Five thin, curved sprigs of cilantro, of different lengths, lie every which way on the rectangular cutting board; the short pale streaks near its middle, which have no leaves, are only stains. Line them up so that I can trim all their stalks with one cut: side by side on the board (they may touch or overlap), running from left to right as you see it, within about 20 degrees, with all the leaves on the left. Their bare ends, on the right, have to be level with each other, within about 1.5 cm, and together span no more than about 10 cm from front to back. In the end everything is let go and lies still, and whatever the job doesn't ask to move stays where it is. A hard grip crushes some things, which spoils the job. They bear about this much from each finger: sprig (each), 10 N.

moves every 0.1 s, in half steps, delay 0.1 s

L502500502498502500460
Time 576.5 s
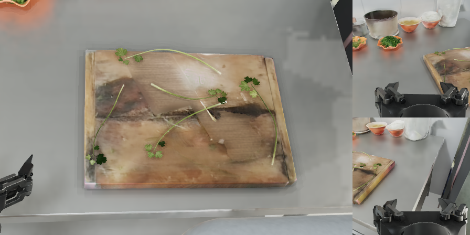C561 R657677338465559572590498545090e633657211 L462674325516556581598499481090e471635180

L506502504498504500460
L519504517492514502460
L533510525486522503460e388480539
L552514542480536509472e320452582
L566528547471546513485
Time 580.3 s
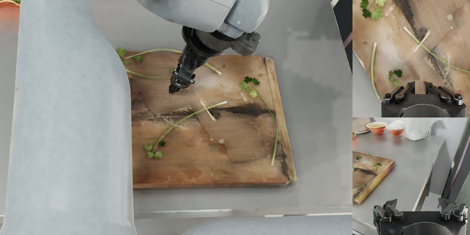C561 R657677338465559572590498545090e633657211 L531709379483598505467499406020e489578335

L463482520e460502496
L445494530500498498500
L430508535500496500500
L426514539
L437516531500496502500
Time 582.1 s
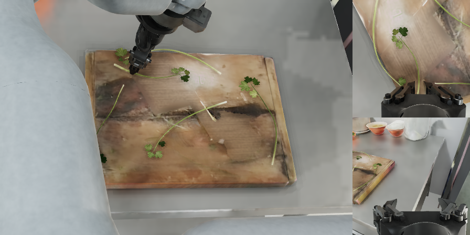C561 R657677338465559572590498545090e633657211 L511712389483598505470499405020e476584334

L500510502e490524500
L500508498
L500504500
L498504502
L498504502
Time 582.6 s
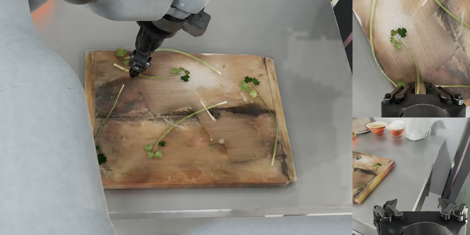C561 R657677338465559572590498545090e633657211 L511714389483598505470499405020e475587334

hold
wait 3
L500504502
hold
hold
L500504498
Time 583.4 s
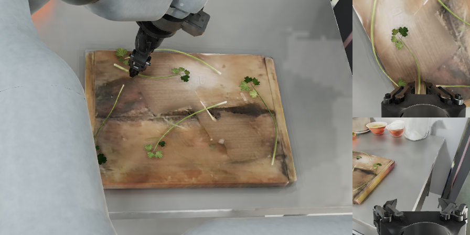C561 R657677338465559572590498545090e633657211 L511714390483598505470500405020e476587334

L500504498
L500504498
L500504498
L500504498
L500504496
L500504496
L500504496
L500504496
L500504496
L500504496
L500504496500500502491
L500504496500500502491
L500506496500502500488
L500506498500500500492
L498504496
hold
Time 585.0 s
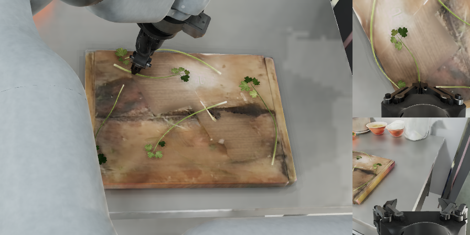C561 R657677338465559572590498545090e633657211 L511715389483598505470500404003e475588334

L498494498e488506497
L498486498e486502495
L504468496498504498500
L508454498498510500500
L510450502500520500500
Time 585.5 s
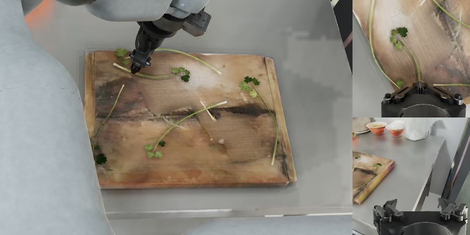C561 R657677338465559572590498545090e633657211 L511710389483598505467499405003e473586333

L512456499500528500500
L508470496500524500500
L506480498500518500500e482494495
L500490498500508500500e484504495
L504496494
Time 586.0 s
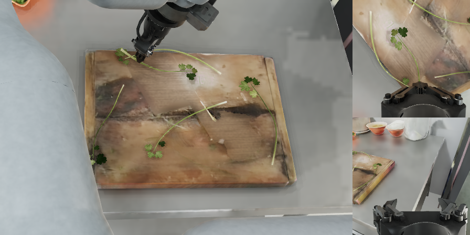C561 R657677338465559572590498545090e633657211 L513703389484598509451500413003e472581332

L502498496
hold
hold
L502498498500504500500
L502498498500506500500
L510498498500526500500
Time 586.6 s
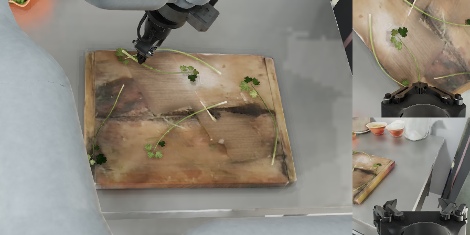C561 R657677338465559572590498545090e633657211 L514704388484598508449499414003e471581332

L516498499500542500500
L526498493500564500500e488492495
L534498492500584500500e484490493
L543500486500594500500
L543498486500598500500
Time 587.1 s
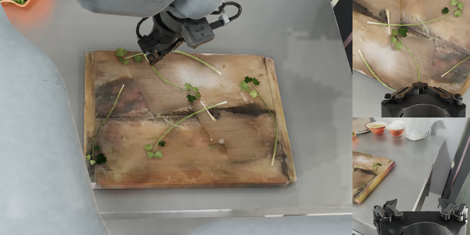C561 R657677338465559572590498545090e633657211 L522703388493598517407500463003e469578331

L539500484498598502500
L539498486500598502500e490492496
L541498486500598500500e490496496
L543502484498596500500
L537502486500598502500
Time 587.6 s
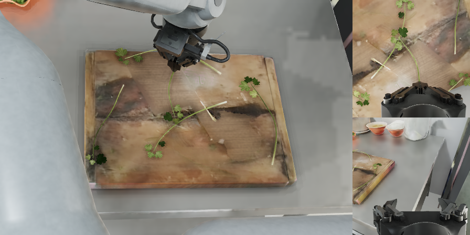C561 R657677338465559572590498545090e633657211 L533704384510598516416500554003e470574331

L538498490500598502500
L534498492500598502500e558468511
L536498494500598502500e569472513
L522506499502582504500
L520516503502568502500
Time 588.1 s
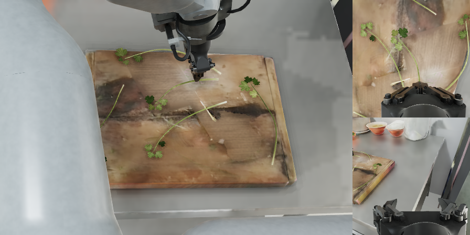C561 R657677338465559572590498545090e633657211 L544704380519598502489500599003e479572333

L514530503500548502500
L508540502500528502500e502552510
L500540502500512502500e480556505
L504534498
L502518500
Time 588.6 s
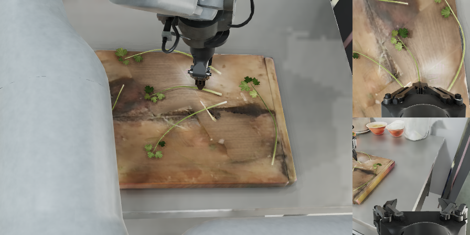C561 R657677338465559572590498545090e633657211 L546712380518598497514500599003e483579335

L498510502
L500504504502500500509e476526497
L500504502502500500509e470530497
L504502496498500498507
L502500496
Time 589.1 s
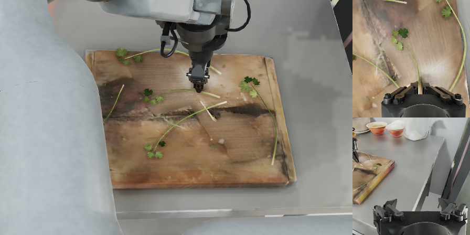C561 R657677338465559572590498545090e633657211 L546714380518598498514500599011e480584334

hold
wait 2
L500496500
L500490500
L500476498500494500509
L502464494500490498509e462494490
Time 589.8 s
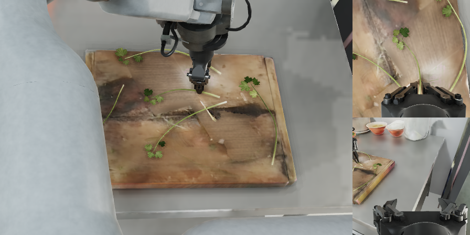C561 R657677338465559572590498545090e633657211 L546712380518598498513500599014e476585333

L505472480500470490506e431510483
L512488464499448482500
L510510446499444482500
L516518445501444482500
L516520449501454484500e457528480
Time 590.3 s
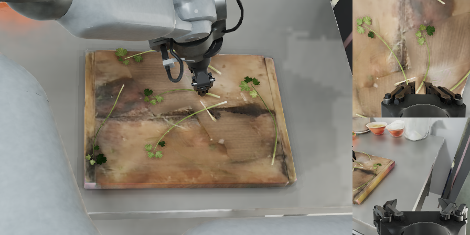C561 R657677338465559572590498545090e633657211 L547710375528595512468498595019e462589329

L514516455501464488500e482504491
L501508480502482496500
L501506488
L498504498e512480507
Le512480507
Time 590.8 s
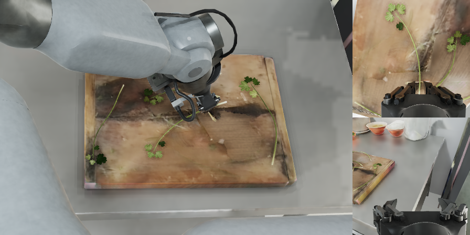C561 R657677338465559572590498545090e633657211 L549713369531594516453501588019e457592326

L498498502
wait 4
L500502502
L500506504
L500508504e520482511
L500512502e524478511
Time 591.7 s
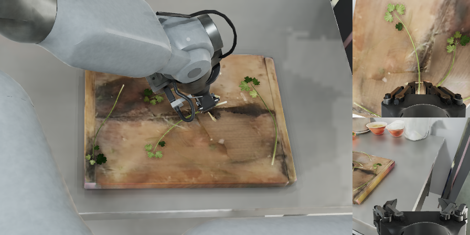C561 R657677338465559572590498545090e633657211 L549713369531594516453500588019e459590327

L496508504500502502492
L496506504500500502492
L498504502500500500488
L500504500500500500492
L498504500e512490505
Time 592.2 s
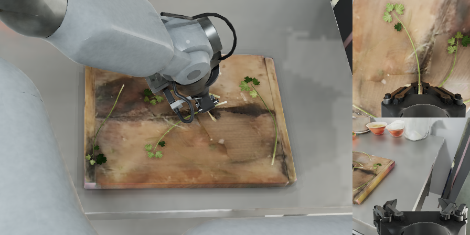C561 R657677338465559572590498545090e633657211 L549714370531594516454500589003e462588329

L498504500e512488505
L498496500
L498488500
L498470502500504500500
L500454504500506500500
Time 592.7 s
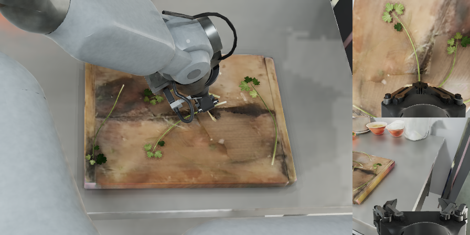C561 R657677338465559572590498545090e633657211 L549712369531594515455500589003e462584329

L498452508502514500500
L498458508500520498500e510448498
L494474508500516500500e512456501
L493484512502512502500
L498492504
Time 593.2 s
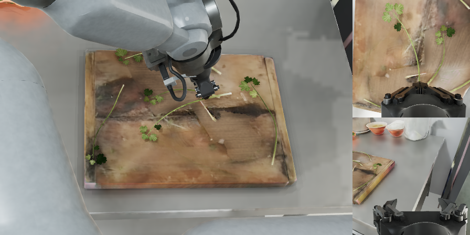C561 R657677338465559572590498545090e633657211 L548704370533594511467500594003e463576328

L498496506
hold
hold
L496510508500520500500
L491522514500540500500
L481534527502552500500
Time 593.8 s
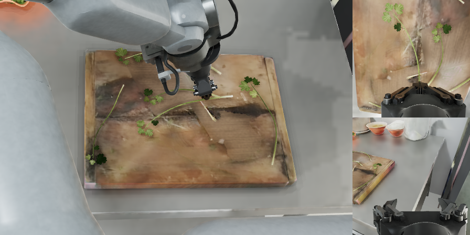C561 R657677338465559572590498545090e633657211 L548705371535594506483500599003e466576329

L479540529502562500500
L481538523502536502500
L489530518502510502500e504536504
L498520500e490532500
L502510500
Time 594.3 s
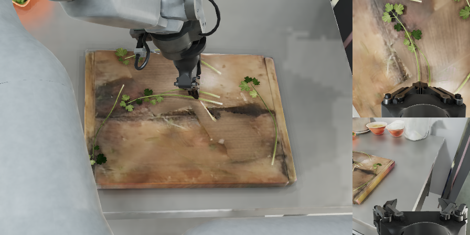C561 R657677338465559572590498545090e633657211 L545713374534594496512499599003e471581332

L502502502500498500509
L500502502500500500509
L502500500498500500507e490512498
Le490512498
hold
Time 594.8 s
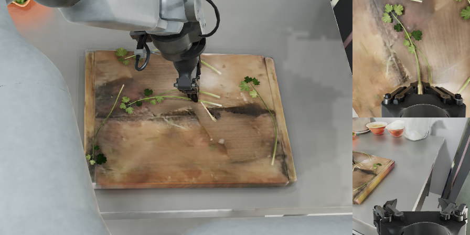C561 R657677338465559572590498545090e633657211 L545714375534594496512500599011e470584332

hold
hold
hold
hold
hold
hold
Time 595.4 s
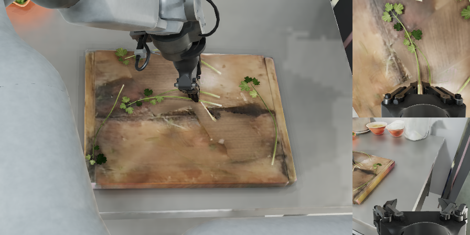C561 R657677338465559572590498545090e633657211 L545714375534594496512500599011e469583331

hold
L500494498
L500486498
L494464498500494500509
L486446497502488500509
L448452488502456504506e423466465
L413468474500426510500
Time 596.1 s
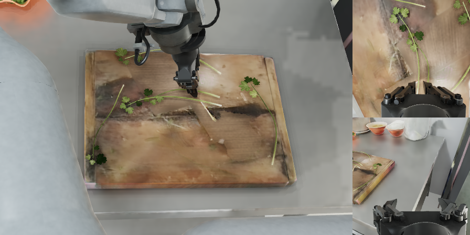C561 R657677338465559572590498545090e633657211 L539705376532595504494498600019e461580327

L394496455494416510500
L398510453494412508500
L392528453490408510500e438512455
L394534449488408507500e463500468
L407530470492428508500
